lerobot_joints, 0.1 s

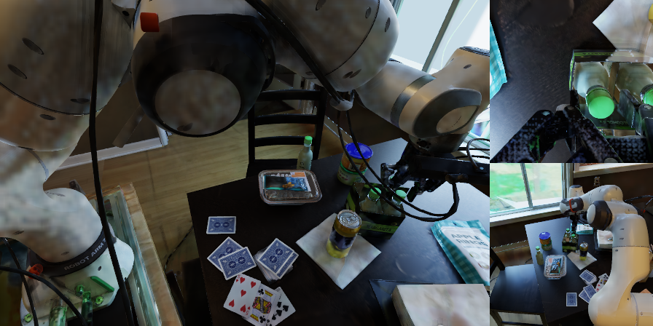R joints -35 49 20 -76 -18 123 -58, 694 -259 156, 0 0 -100, -74 68 0, 46. Camera 161 -405 629, 38 66 -65, 85 -52 -3
{"j1.pos": -35.0, "j2.pos": 49.5, "j3.pos": 20.4, "j4.pos": -75.7, "j5.pos": -18.2, "j6.pos": 122.7, "j7.pos": -58.1, "grip.pos": 52}

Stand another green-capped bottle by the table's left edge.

{"j1.pos": -34.8, "j2.pos": 49.6, "j3.pos": 20.4, "j4.pos": -75.2, "j5.pos": -18.3, "j6.pos": 122.3, "j7.pos": -58.1, "grip.pos": 52}
